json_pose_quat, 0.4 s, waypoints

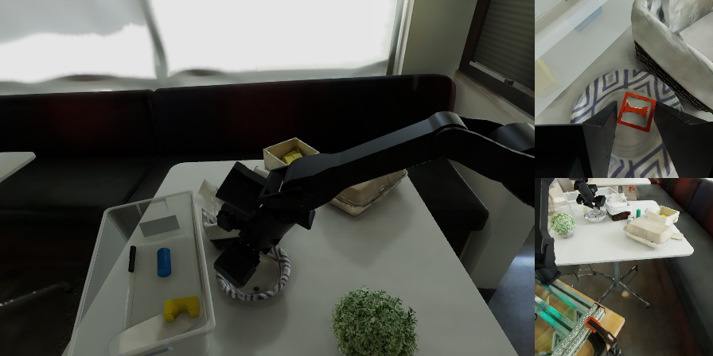R 523 207 68, 54 3 -84, 13 -99 5, 35. Camera 202 478 523, 56 -61 -56, -77 -63 -7
{"arm": {"position": [0.523, 0.207, 0.068], "rotation": [0.004, 0.957, 0.069, 0.282], "gripper": 0.035}}

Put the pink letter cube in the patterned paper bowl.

{"arm": {"position": [0.524, 0.206, 0.054], "rotation": [0.002, 0.957, 0.066, 0.282], "gripper": 0.031}}
